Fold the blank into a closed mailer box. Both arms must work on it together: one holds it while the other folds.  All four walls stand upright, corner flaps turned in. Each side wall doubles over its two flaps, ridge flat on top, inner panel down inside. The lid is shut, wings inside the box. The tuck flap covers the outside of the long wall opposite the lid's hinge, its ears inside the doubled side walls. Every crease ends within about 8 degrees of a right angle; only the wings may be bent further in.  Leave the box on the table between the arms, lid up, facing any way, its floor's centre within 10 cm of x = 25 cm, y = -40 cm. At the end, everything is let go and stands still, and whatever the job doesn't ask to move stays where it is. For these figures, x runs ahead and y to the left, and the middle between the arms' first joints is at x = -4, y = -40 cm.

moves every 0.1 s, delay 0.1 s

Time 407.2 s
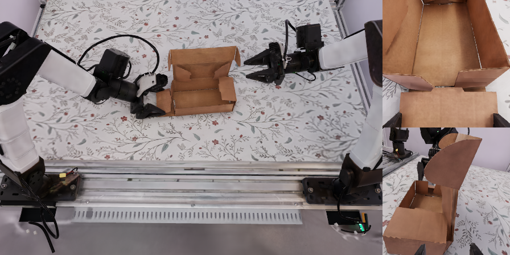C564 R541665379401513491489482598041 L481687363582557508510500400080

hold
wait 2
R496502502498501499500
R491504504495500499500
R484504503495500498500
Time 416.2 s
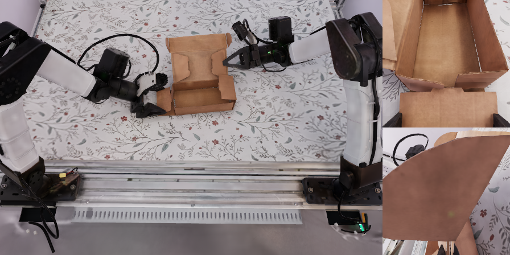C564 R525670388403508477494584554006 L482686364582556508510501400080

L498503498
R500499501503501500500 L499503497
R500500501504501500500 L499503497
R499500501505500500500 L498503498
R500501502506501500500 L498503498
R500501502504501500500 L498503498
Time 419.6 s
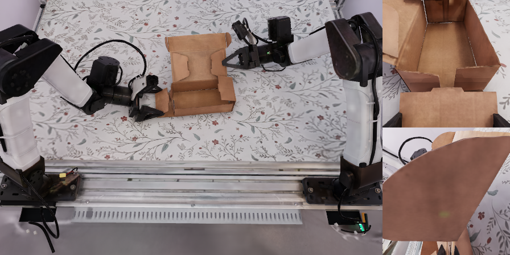C564 R524670388403508478494581559006 L480685362592539510511500401080

L507479503503502482490
L509477503503502486490
L510477503504502490490
R499502498 L510481503504502493490
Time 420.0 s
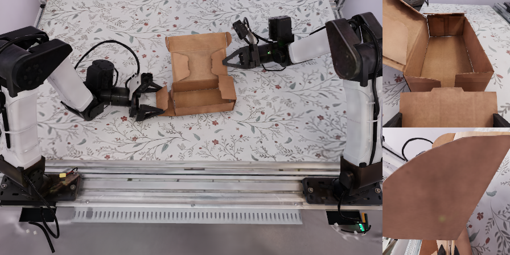C564 R525670389403508479494580560006 L481682363596528511512498401080

R499501498 L510484503503502496490
L511483503503502498490
L513482503503502499490
L514483503503502499490
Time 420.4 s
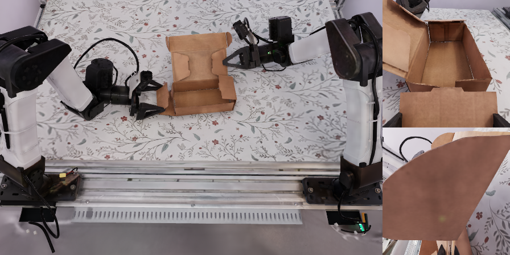C564 R525670389403508479494580559006 L482680363596526511512498401080

L512488503503501499490
L509493502
L507495502
L507495502
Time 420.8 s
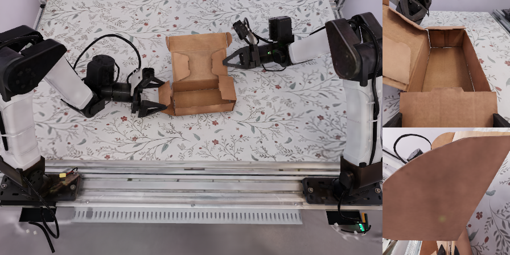C564 R525670389403508479494580559006 L483677363596526510511499401080

L507495502
L507495502
L507496502
L505497502
L503500502
L500502501
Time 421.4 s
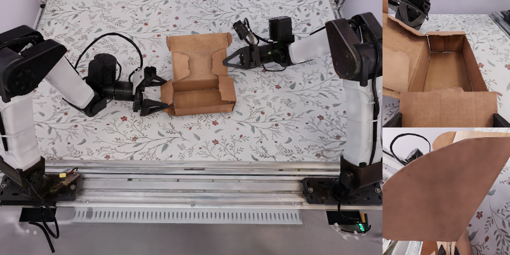C564 R525670389403508479494581559006 L485676363596525510510501400080

L499503501
L499503501
L499503501
L499503501
L499503501
L499503501
L499503501
L499503501
L503500502499500503490
L507498502499500505490
L512496503499500508490
L514497501498499511490
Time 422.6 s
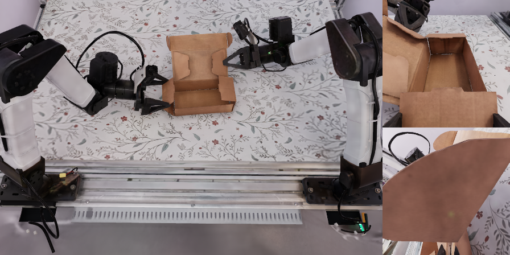C564 R525670389403508479494581559006 L487675364596525509509501400080

L513500501499499512490
L510502501499498513490
L505503501499498510490
L503503501499498509490
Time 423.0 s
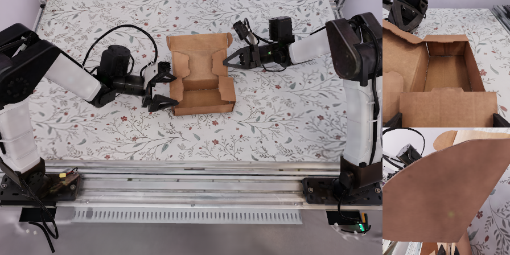C564 R525670389403508479494581558006 L492673365594533508509500400080

L502502500499499508490
L502502500500499508490
L503502500500499507490
L505502500501499506490
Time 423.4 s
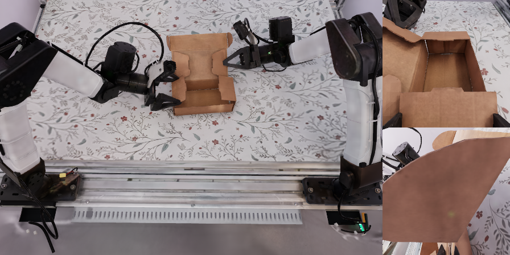C564 R525670389403508479494581559006 L494674365592539508509499400080

L506502500501499505490
L505501500501499504490
L504501500501500503490
L503501499
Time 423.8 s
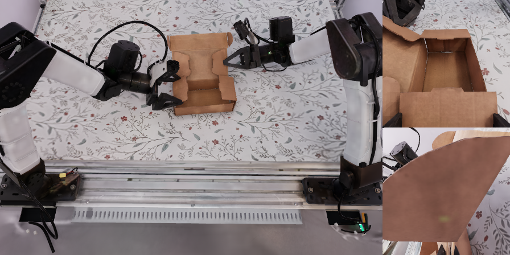C564 R526670389403508479494581559006 L495674365591541508509499400080

L502501499
L502501499
L502501499
L502501499
L502501499
L502501499
L502501499
L502501499
L502501499
L502501499
L502501499
L502501499502500502514
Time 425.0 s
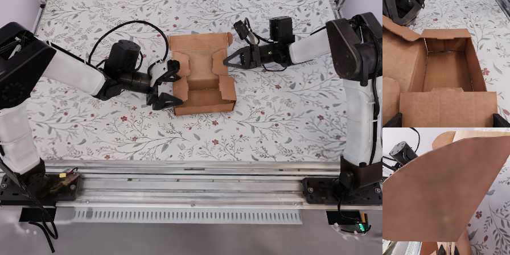C564 R526670389403508479494581559006 L495674365591542508509498400080

L502501499502500502511
L502501499502500502509
hold
R504499504 L499497502
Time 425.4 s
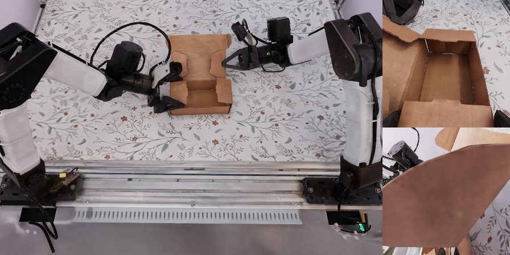C564 R524671388403508477494581558006 L496675365589544508510499401091

R505499505 L499496502
R504499504 L499496501
R504499504 L500496501
R503499504 L500487500
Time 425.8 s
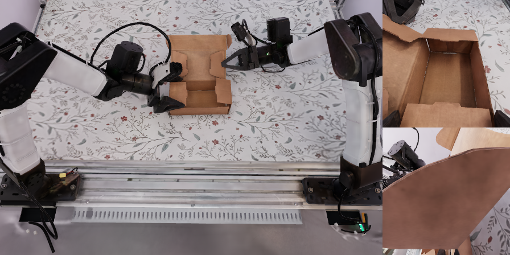C564 R524671388403509477494581558006 L495675365589545509510499400091

R503499503 L500478499
R502499503 L500469499
R502499503 L501461498
R502499502 L502459499
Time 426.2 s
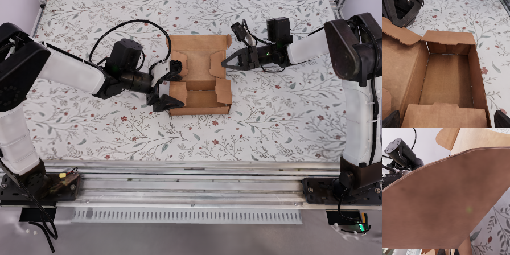C564 R524671388403509477494581558006 L495672364589545508510499400091

R502499502 L501462498
R502499502 L500475498
R501499502 L499486497
L499494497
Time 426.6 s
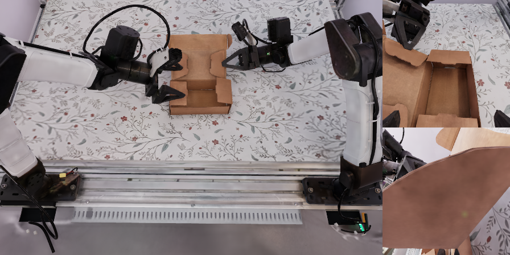C564 R525671388403508478494581558006 L496662365590544509510501400091

L499497497
L500495499
L501494499
L501494499
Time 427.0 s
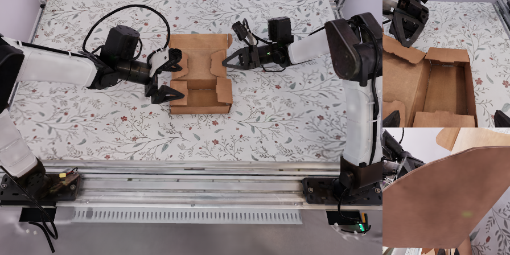C564 R525671388403508478494581559006 L495662364589545509510500400091

L501494499
L501495499
L501497499
hold
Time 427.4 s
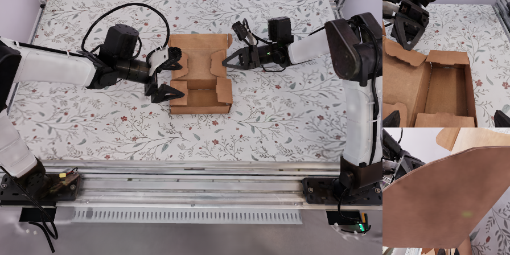C564 R525671388403508478494581559006 L495661364589544509510501400091

hold
hold
L497500500495491503460
L494498500492482505460
L490498500488473508470
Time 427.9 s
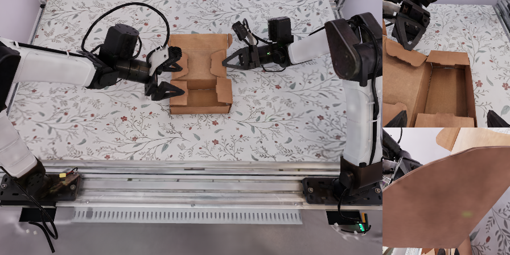C564 R525671388403508478494581559006 L496660364589544511512500401065

L486500501486468511494
L483506504484465513500
L480513506482464514500
L478515507482463515500
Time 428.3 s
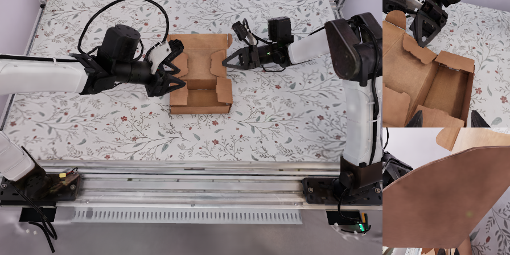C564 R525671388403508478494581559006 L495655363582551527536492407047

L478511508483462514500
L479504510485462513500
L479501510486462513500
L479502509486462513500
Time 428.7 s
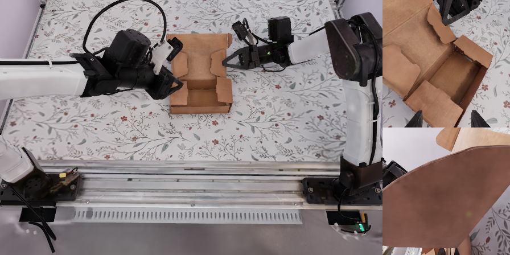C564 R525670388403508478494581559006 L491657363564565541564484425047

L478505507485462514500
L479512506484462515500
L479521506483462517500
L480531506482462518500
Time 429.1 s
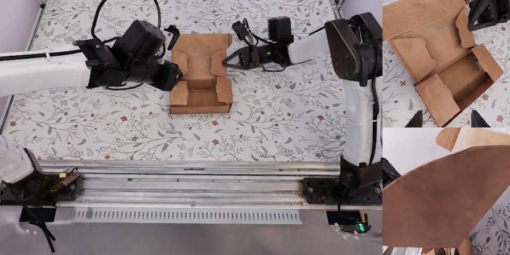C564 R525670388403508478494581559006 L490651364546574549585480451047

L481535505483462519500
L483534504483462519500
L484532503484462519500
L482533501488472516500
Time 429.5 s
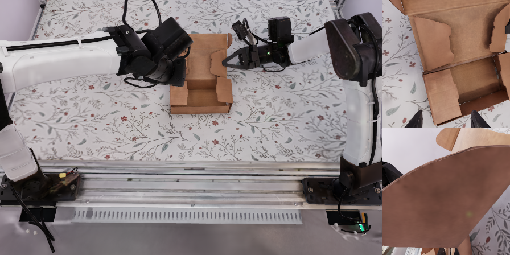C564 R525670388403508478494581559006 L491657366522585547597484483047

L479535499493481513500
L477534496496490511500
L481531498498494509500
L485527499499496509500
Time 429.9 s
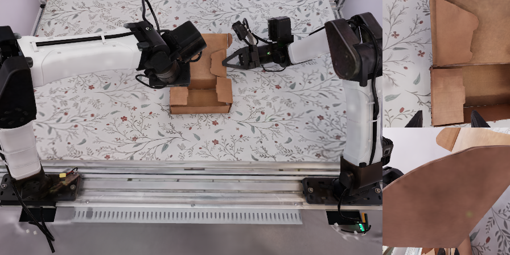C564 R525670388403508478494581559006 L490662366510590542599488502047

L488522501500497508500
L491518502500498507500
L491518502500498507500
L491519502500499507500
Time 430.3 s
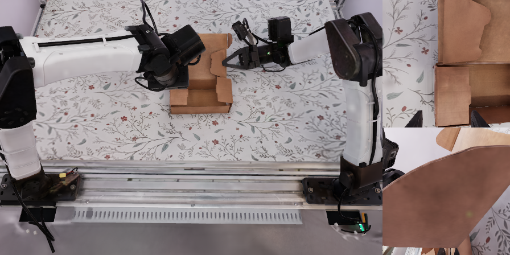C564 R525670388403508478494581559006 L489663366508590542599489503047

L491518502500499507500
L491517501500499507500
L493512500500499505500
L495504500
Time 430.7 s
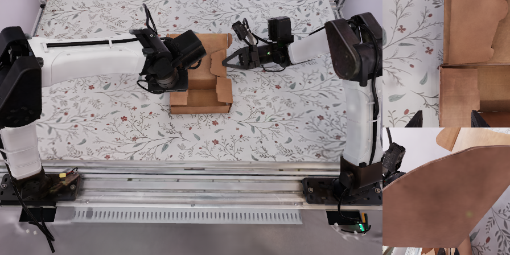C564 R525670388403508478494581559006 L487668366504591542600494504047

L498499500
L499498500
L500498499
L500498499
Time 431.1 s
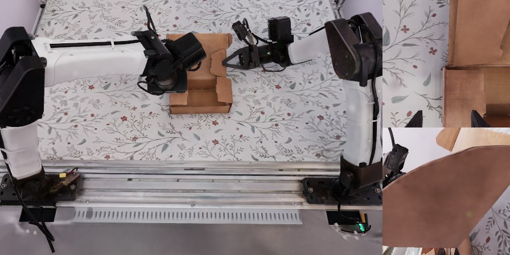C564 R525670388403508478494581559006 L486669366502591542600496505047

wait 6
L500505499
L500511499
L500516499
L503518501
L505516502
L506516503501500499500
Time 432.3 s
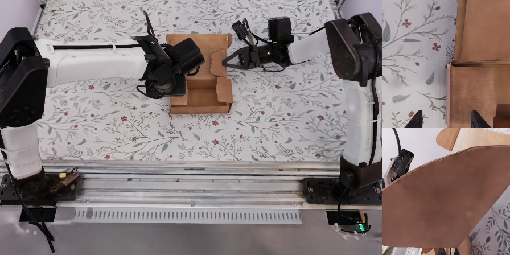C564 R525670388403508478494581559006 L485672365501591541600497505047

L505518503
L505519503500500501500
L503521503
L503520503500500502500
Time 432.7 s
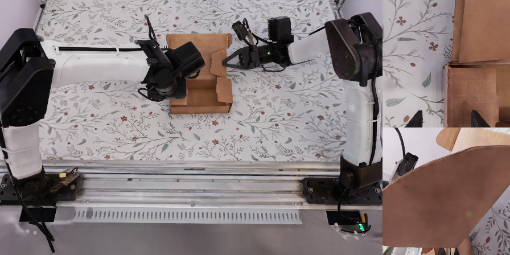C564 R525670388403508478494581559006 L486675365501591542600497505047

L502516502
L502515502
L502514502501500502500
L502514503
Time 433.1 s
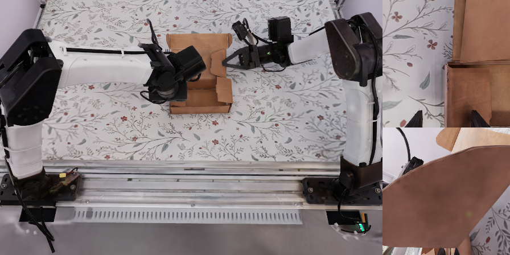C564 R525670388403508478494581559006 L486678365500591541600498505047

L502516503
L502516503501500502500
L501515503
L501513503
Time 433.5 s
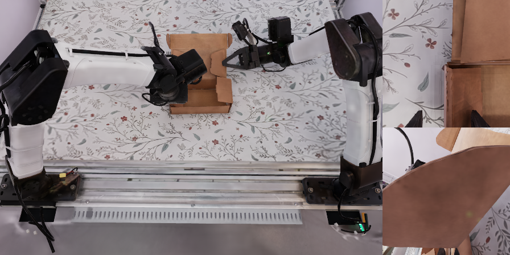C564 R525670388403508478494581559006 L486680365499591541600499504047

L500511502
L501508503
L501508503
L501508502
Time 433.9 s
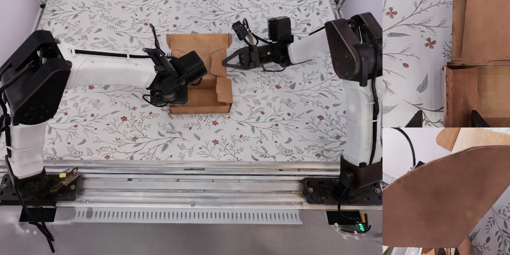C564 R525670388403508478494581559006 L486681365499591541600500504047

L501507503
L500507502
L500504501
hold
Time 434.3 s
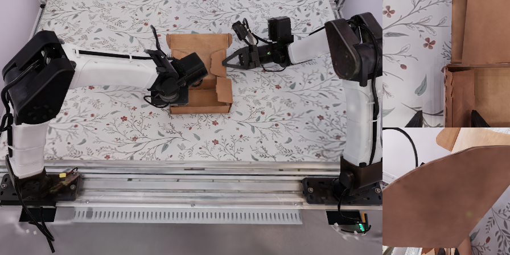C564 R525670388403508478494581559006 L486683366498591542600500504047

hold
hold
hold
L500500500500500501462
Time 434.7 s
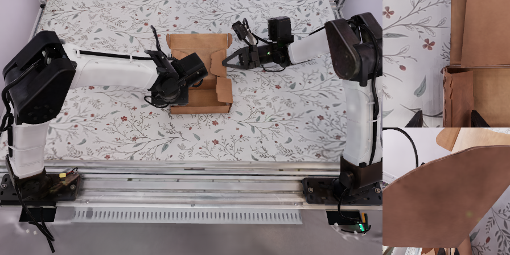C564 R525670388403508478494581559006 L486683366498591542600500505047

L500500500500500501462
L499500500499500501476
hold
hold
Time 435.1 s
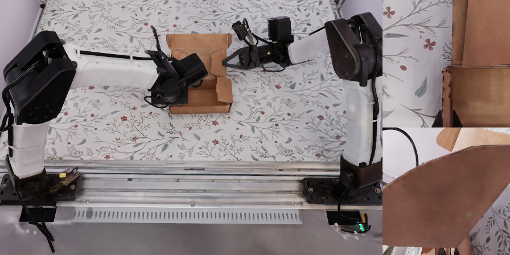C564 R525670388403508478494581559006 L486684366497591542600501505008

hold
hold
hold
hold
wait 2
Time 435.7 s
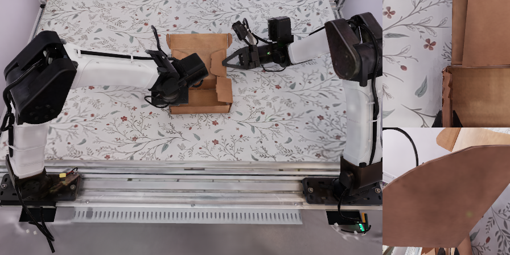C564 R525670388403508478494581559006 L486684366497591542600501505008

hold
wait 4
R500500500500500500526
R500500500500500500526
R500500500500500500518
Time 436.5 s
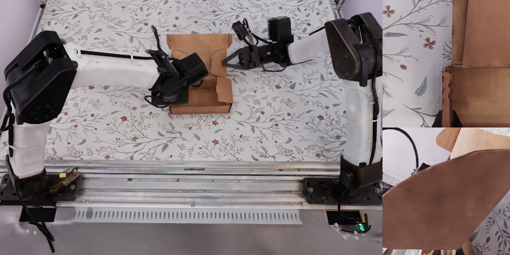C564 R525670388403508478494581559022 L486684366497591541600501505008

hold
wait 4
R509498502
R518497503
R524495504
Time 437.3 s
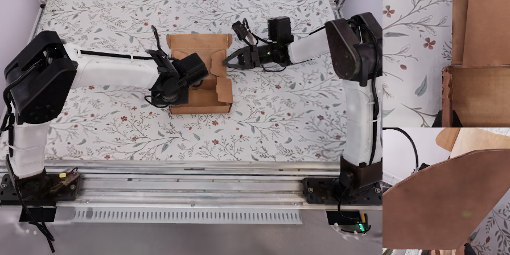C564 R525670389403509478494581559031 L486684366497591541600501505008

R528495503
R526497498
R518501492496498501500
R515503488495498501500
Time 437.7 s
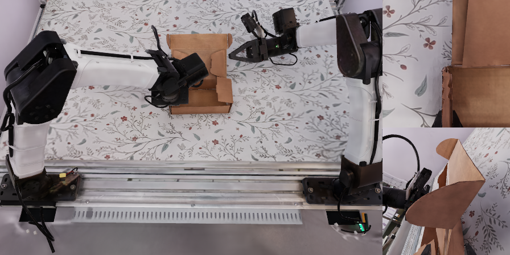C564 R531668394403510480495578562031 L486684366497591541600501505008

R513502487495498501500
R514497490496499502500
R515494494497500502500
R515494494497500502500
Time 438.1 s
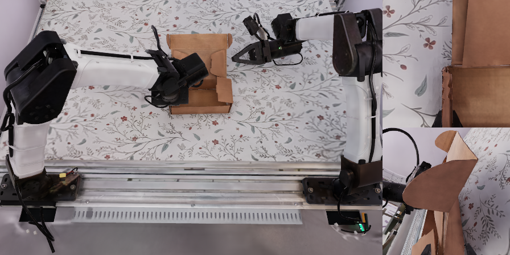C564 R534669392403511478495579562031 L486684366497591541600501505008

R514494494496500502500
R511495494496500502500
R508495493496500502500
R506494493496501502500
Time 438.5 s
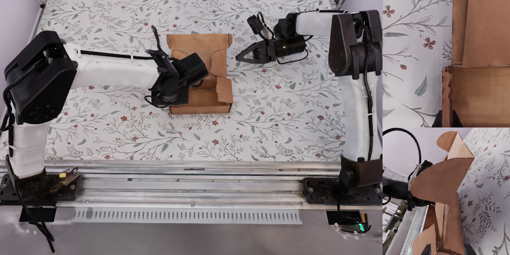C564 R537669393403511477494578562031 L486684366497591541600501505008

R504494495496501502500
R504494497497501502500
R504494498497501501500
R503495499497502501500
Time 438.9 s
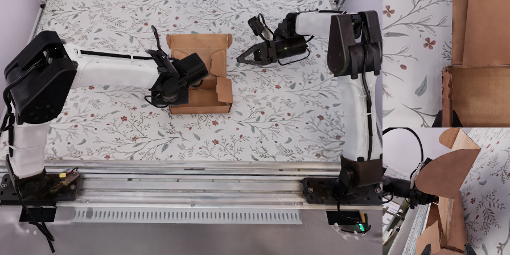C564 R537669391403510476493579561031 L486684366497591541600501505008

R502497500498502501500
R501498500
R500495500
R499491502
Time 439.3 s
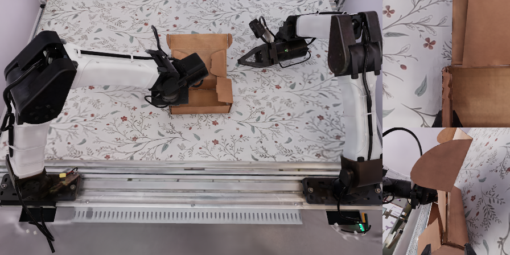C564 R538670391403509477494581558031 L486684366497591541600501504008

R499491501
R499492501
R499493500
R500497500
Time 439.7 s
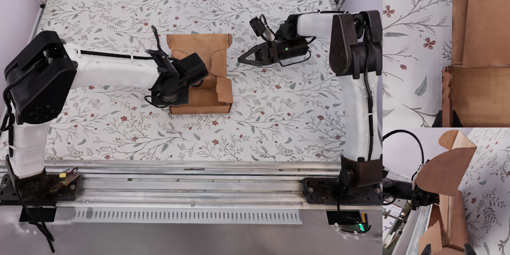C564 R538668391403509478494580559031 L486684366497591541600501504008

hold
R500503499
R500503499
R501501497499501498514
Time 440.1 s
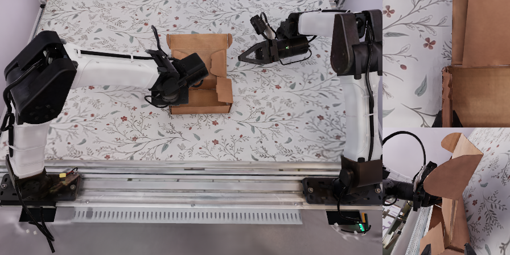C564 R538667391403509478493580560031 L486684366497591541600501504008

R502500495499503495514
R503498494499505493510
R502491500503506492500
R502491508507507490500
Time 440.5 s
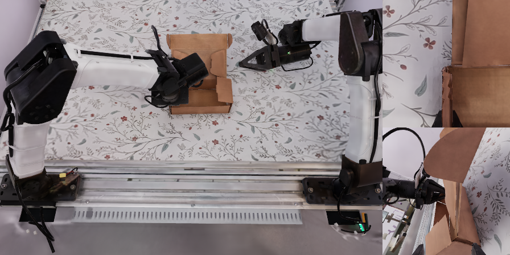C564 R539667386403510480497584555045 L486684366497591541600501504008

R502498510506507489500
R503505509504508488500
R504507508503508487500
R508501500503514480500
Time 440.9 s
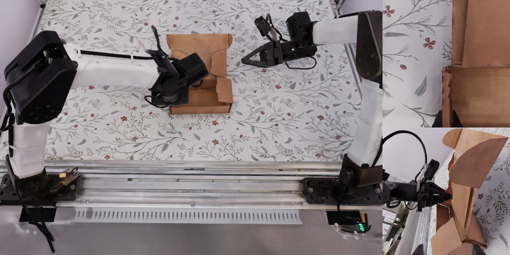C564 R539663386403516484504582557045 L486684366497591541600501504008

R511494495504520473500
R514488490504525467500
R514483495506528464500
R511490498505530463500
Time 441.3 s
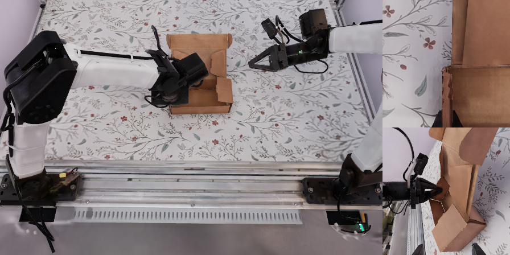C564 R543659379407536499530578556045 L486684366497591541600501504008

R508502494502531462500
R504513495499529466500
R504518499498527470500
R504520503498525474500
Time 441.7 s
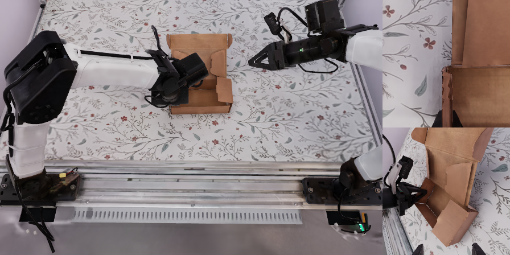C564 R543652374423560520561561551045 L486684366497591541600501504008

R505520503498523476500
R503515502500522477500
R501509502502521478500
R499503504504521478500
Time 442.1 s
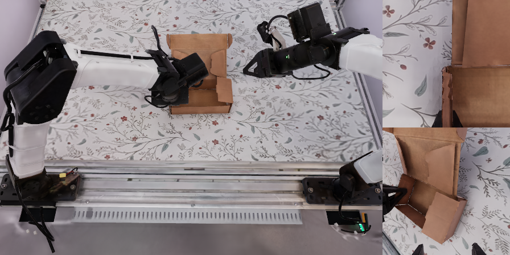C564 R541657370440576527579548538045 L486684366497591541600501504008

R498498507506521479500
R494496506507525475500
R492499504507529470500
R484516508506529470500
